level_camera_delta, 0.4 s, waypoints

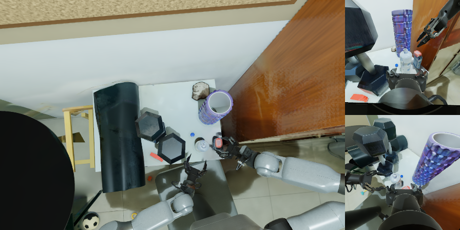R 245 1225 54, -50 81 30, 52 0 85, 73. L 146 1306 -18, 32 55 77, 92 0 -39, 89. Camera 1421, 0 99 17, 100 0 0

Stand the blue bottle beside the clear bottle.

done
